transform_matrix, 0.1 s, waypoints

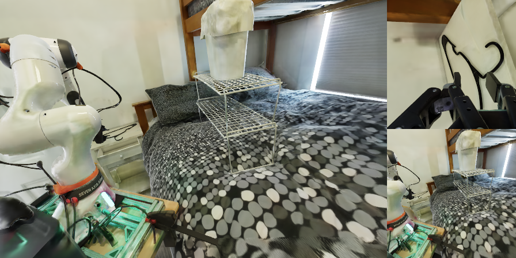R 474 451 46, 90 14 -40, -39 -10 -92, 38. Camera -233 -559 484, 82 37 -44, 35 -93 -14
matrix: 0.173 -0.389 0.905 0.474 -0.984 -0.102 0.144 0.451 0.037 -0.915 -0.401 0.046; gripper: 0.038

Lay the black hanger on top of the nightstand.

matrix: 0.158 -0.525 0.837 0.439 -0.987 -0.086 0.132 0.434 0.002 -0.847 -0.532 0.111; gripper: 0.089
